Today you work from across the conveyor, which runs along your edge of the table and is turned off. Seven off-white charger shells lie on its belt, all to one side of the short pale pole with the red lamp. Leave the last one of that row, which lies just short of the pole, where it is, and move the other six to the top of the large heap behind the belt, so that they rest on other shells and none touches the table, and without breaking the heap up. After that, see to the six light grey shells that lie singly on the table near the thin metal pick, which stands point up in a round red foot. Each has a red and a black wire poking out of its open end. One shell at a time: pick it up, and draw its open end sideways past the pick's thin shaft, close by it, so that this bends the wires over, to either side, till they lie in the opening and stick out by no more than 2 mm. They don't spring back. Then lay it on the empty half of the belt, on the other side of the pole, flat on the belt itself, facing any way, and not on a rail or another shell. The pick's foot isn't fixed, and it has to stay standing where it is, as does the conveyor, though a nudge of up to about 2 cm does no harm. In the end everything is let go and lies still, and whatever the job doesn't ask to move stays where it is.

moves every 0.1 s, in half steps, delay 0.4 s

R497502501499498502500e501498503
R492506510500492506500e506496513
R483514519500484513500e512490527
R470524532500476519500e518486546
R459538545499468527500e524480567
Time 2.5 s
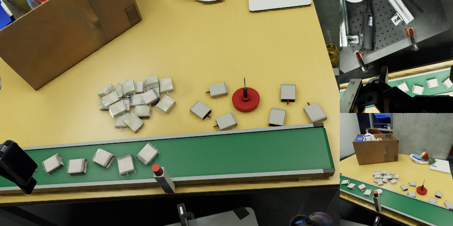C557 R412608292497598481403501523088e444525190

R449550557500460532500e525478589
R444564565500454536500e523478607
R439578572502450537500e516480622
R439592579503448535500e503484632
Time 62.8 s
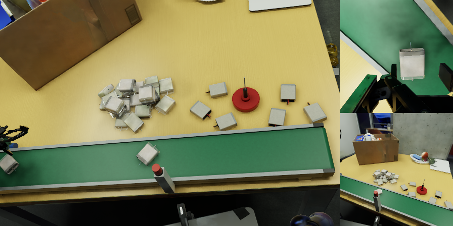C557 R332694345500600500428500430064e381568255

hold
R504500499
R504500499
hold
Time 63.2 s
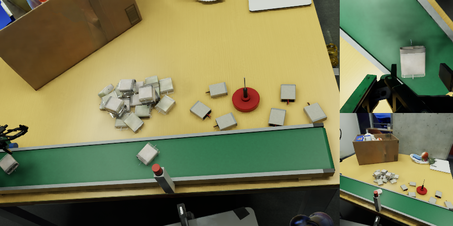C557 R332694346499600501428500430064e381568255

hold
hold
hold
R500520500500494500500
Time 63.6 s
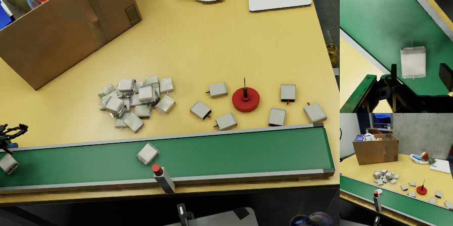C557 R332694346500600500428500430064e381569255

R502542501500488500500
R502554501500488500500
R499560502501488503500
R496544507502490505500
R492526510502492505500
R492510510502494505500
R490502509502494507500
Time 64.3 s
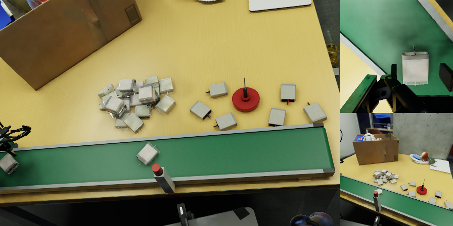C557 R333698345502600499429501429064e380571255

R491500508500494506500
R494500506500494506500
R496502505501496504500
hold
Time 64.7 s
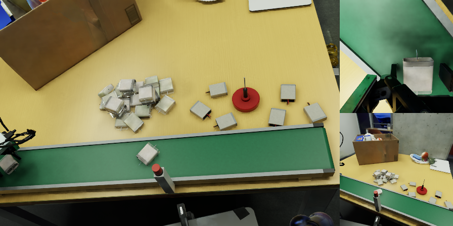C557 R333702345503600499430501428064e379574256

hold
R497496497
R499496496
R501496496
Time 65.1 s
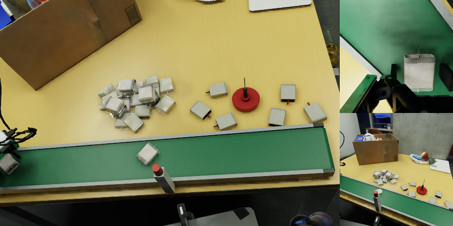C557 R333703347501600500432500427064e380574257

R501496496
R501496496
R503496497
R503498497
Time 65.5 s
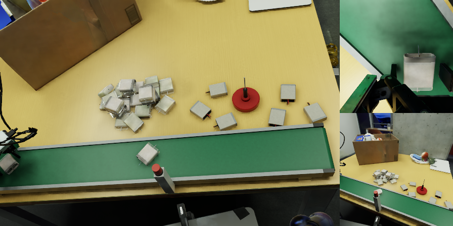C557 R332703347500600500432500427064e380574257

R503498497
R503500497
R503500497
R505500498500500500460
R503500497500500500460
R503500497500500500460
R501500498500500500460
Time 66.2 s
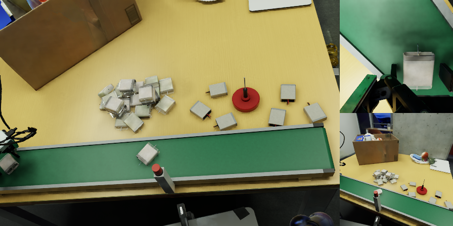C557 R332703347500600500432500427064e380574257

R501500498500500500460
R500500500500500500460
R500500500500500500460
R500500500500500500460
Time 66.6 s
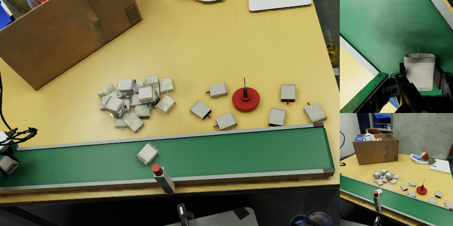C557 R333703346500600500432500427041e380574257

hold
hold
hold
hold
